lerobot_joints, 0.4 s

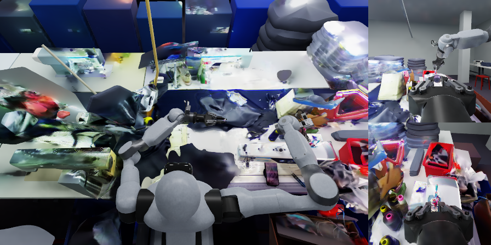R joints -69 -20 28 90 152 2 76, 383 -763 285, 4 -74 -67, -100 -8 4, 19. L joints -1 -76 30 -73 -60 9 49, 485 -265 345, -17 -98 7, -98 17 4, 19. Camera -144 -17 1298, 54 0 -84, -1 -100 0
{"right_j1.pos": -69.2, "right_j2.pos": -20.0, "right_j3.pos": 27.9, "right_j4.pos": 90.0, "right_j5.pos": 152.5, "right_j6.pos": 2.3, "right_j7.pos": 76.1, "right_grip.pos": 21, "left_j1.pos": -0.6, "left_j2.pos": -75.7, "left_j3.pos": 30.4, "left_j4.pos": -72.6, "left_j5.pos": -59.8, "left_j6.pos": 9.1, "left_j7.pos": 48.9, "left_grip.pos": 21}

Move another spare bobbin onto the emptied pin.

{"right_j1.pos": -70.2, "right_j2.pos": -19.2, "right_j3.pos": 27.6, "right_j4.pos": 90.2, "right_j5.pos": 151.8, "right_j6.pos": 3.4, "right_j7.pos": 75.4, "right_grip.pos": 11, "left_j1.pos": -0.6, "left_j2.pos": -75.7, "left_j3.pos": 30.4, "left_j4.pos": -72.6, "left_j5.pos": -59.8, "left_j6.pos": 9.1, "left_j7.pos": 48.9, "left_grip.pos": 11}
